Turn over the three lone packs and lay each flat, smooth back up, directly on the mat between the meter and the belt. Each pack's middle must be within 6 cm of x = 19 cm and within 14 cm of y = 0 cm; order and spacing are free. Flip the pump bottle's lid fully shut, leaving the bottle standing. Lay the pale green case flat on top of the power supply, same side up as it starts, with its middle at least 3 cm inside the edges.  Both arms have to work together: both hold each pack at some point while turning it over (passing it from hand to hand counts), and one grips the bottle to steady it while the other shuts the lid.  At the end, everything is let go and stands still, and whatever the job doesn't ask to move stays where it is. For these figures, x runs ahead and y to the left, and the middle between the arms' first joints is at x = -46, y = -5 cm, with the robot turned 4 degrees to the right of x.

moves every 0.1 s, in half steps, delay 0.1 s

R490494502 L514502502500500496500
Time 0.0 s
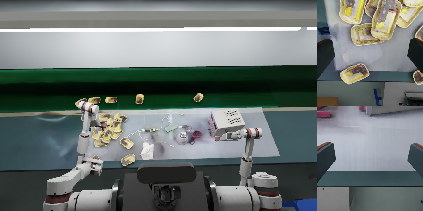C557 R612792378501596529600498503079e629782303 L405789390498600503600502506079e402770327

R478484505 L529502506501502493500
R455478512 L563504513500502485500
R434474519504500500500 L594508519499504478500
R417480520511500499500 L611510522499504474500
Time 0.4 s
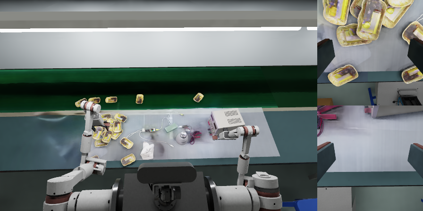C557 R606789379502596529600498502079e625781307 L415790391506600502600494505079e408770327

R406490516512500501500 L618510523500504471500
R403496514511500499500 L618510523500504471500
R403496514511500499500e453504508 L619510520499504470500
R404504511518500501500e464510483 L620510522499504470500
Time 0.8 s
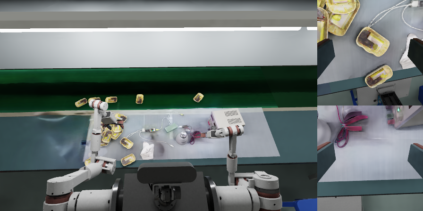C557 R587788383503593536600497500079e614783310 L441793396527596501596473502079e421770328

R406512510526500499500 L618510523498504472500
R409524504534502498500 L618508523498506472500e517498499
R412532500540506497500 L617508521500506471500e504500498
R413540493543506498500 L615510520500504471500
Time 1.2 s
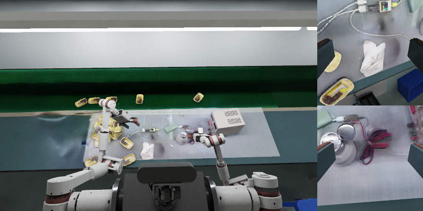C557 R568791387506582556600496495079e609786300 L469795401549587498587451499079e431769328

R418538493545504497500 L617510519498504472500
R430534492548504495500 L617510521498504472500e506496504
R446532492551506496500 L617510521498504472500e493496508
R465526492547506496500 L613512521498504472500
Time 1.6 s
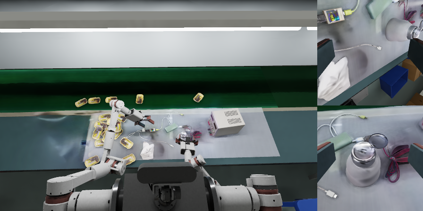C557 R553798387511555582599498488079e611789280 L495798406566575496575433497079e435768329

R479522492542506496500 L615508520498504472500
R487514491527504496500e499500470 L615508520500504471500e506484519
R489506494513500499500e494500481 L612512519498504472500e496480526
R495500498 L600522512498504477500
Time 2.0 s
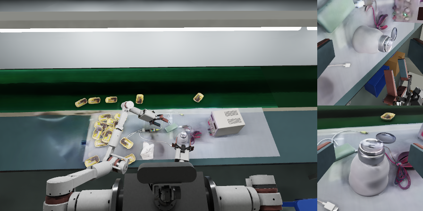C557 R550803386516532593599499483079e614789272 L521800410581558492558419496079e439765331

R496496500 L595524505498504477500
R496496500 L582528496500502480500e509480520
R497496499 L571530496500500485500e499480522
R497496499 L546526494499502489500
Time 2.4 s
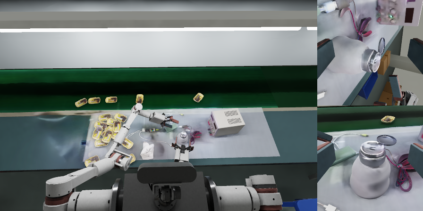C557 R549803386516531594599499483079e614789271 L541807410589544490544410496079e442761335

L525514497499500494500
L512502501
L500498504e489494509
L498498505e487496510
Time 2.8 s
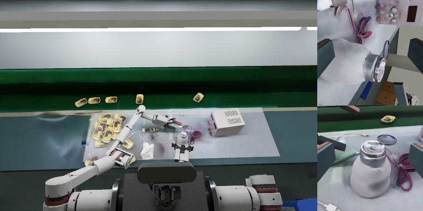C557 R549803386516531594599500483079e613789271 L546810409591541489541409496079e443758338

L496500502
L495498504
L497496503
hold
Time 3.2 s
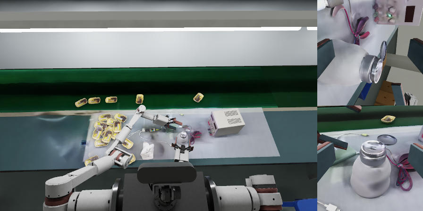C557 R549803386516531594599500483079e613789271 L547809409591541489540409495079e442758338

hold
hold
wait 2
R502508505 L500500500500500500460
R504514509 L500500500500500500460
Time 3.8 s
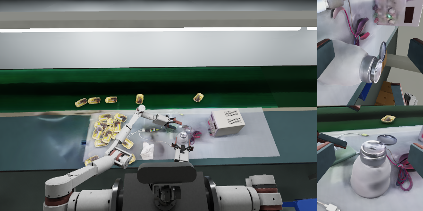C557 R549803386516531594599500483079e613789271 L546809410591541490540409495079e442758338

R506528519 L500500500500500500460e483494512
R510542526500502500500 L500502500500500500460e478492514
R511538530 L504506498500502500466
R508528532 L514506496500502500480
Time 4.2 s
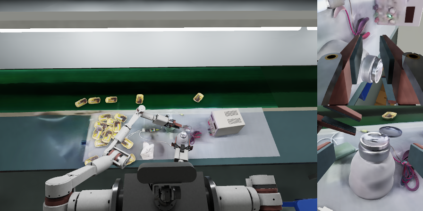C557 R549808389516531594599500483079e614789272 L546809410591541490540409495020e439758339

R507518530 L522514495
R506510528 L529518491
R505506522 L530518489e495488513
R503502516 L531518490e495486518
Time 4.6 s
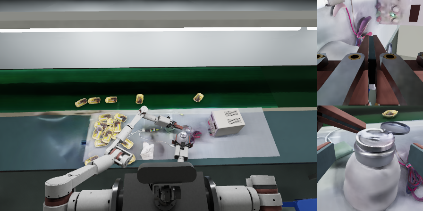C557 R551813396516531594599500483079e614789277 L551812408591541489540409495000e442756340

R502500510 L517516494
L510510498
R500502500500502500460 L504506500
R500500500500502500460
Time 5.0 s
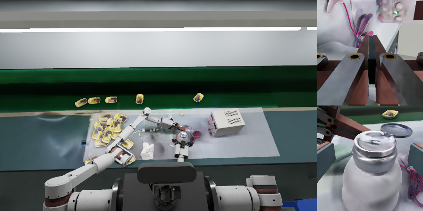C557 R551813398516531594598500483075e614789278 L555816406590541489541409495000e443754342

R498500501500500500464 L497502503
R501500502500500500479 L497502503
R502500499500500500479 L497502503
R500500500500500500479
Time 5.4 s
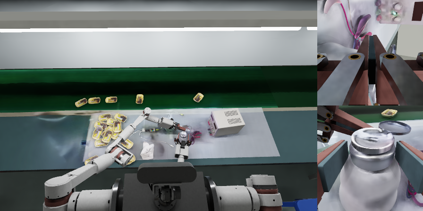C557 R552814398517531594598499482056e614789278 L555815407591541489540409495000e443754342

L511500499
L521498497
L524492496e501488511
L532484494e501486513
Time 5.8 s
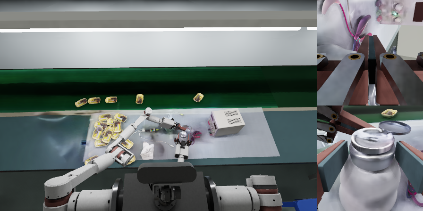C557 R552814398517531594598499482056e614789278 L558815406591541489540409495000e444753343

L516482497
L508474499
L498472496499500503500
L492474493
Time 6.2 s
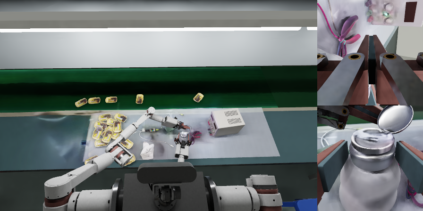C557 R552814398517531594598499482056e614789278 L562809406591541489541409495000e443753344

L487476491502500505500e451514503
L483480488502500510500e443506510
L480484485501500513500
L479488483501500513500
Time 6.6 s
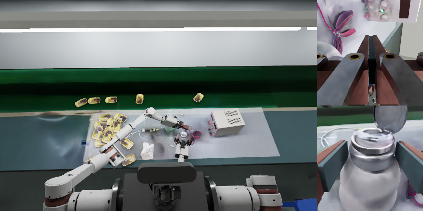C557 R552814398517531594598499482056e614789278 L559804404588546490546411495000e434755344

L478492481503502512500
L476498480501500513500
L476504480501500513500
L476508480502502510500e470502501
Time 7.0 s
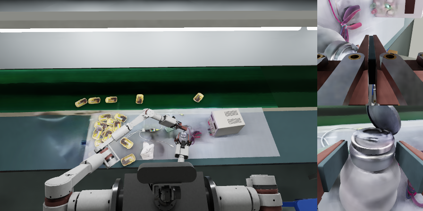C557 R552814398517531594598499482056e614789278 L554802401583554491554416494000e427756345

L483510481501500506500
L490512483501500506500
L498514486501500506500
L505514487
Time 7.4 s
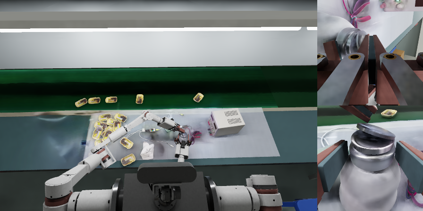C557 R552814398517531594598499482056e614789278 L551804397580559491559420493000e423757344

L506512489499500503500e514512487
L503510492e517510488
L503504497
hold
